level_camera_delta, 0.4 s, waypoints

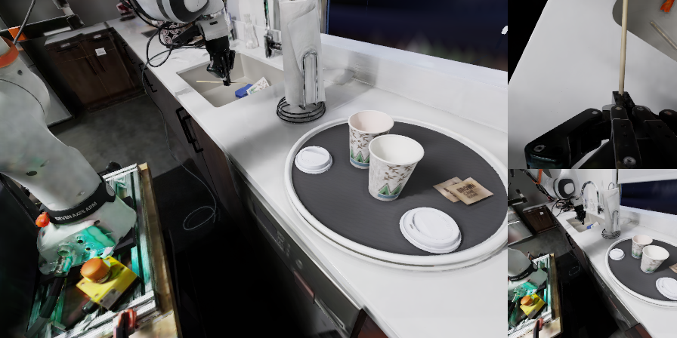R -143 327 813, 0 99 13, 51 -11 85, 4. Camera 447, -10 67 74, 99 15 0

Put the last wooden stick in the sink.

R491529690507524500496
